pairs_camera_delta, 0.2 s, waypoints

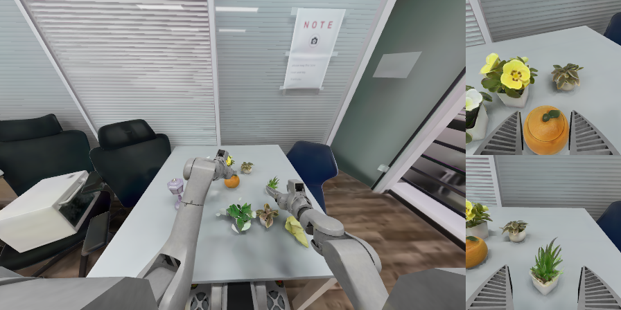R 229 166 687, -6 -13 99, 100 -3 6, 99. L -18 91 775, 25 13 96, 95 18 -27, 68. Base. Camera 632, 0 -85 -53

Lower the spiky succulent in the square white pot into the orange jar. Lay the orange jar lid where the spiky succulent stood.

R: position x=+0 y=-2 z=+3 rotation rx=+0.0 ry=-0.3 rz=-0.2 grip=+1 | L: position x=+0 y=-1 z=+6 rotation rx=+0.0 ry=+0.0 rz=+0.0 grip=+1 | base forward=+0 left=+0 turn_left=+0.0
